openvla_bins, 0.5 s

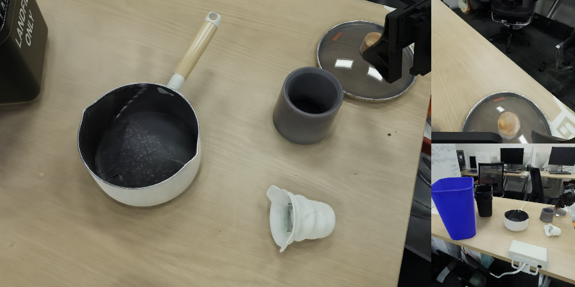R 264 -148 620, -45 -48 75, 85 -48 21, 74. Camera 559, 1 -46 -89

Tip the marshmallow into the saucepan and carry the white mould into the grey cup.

122 161 95 110 145 66 254
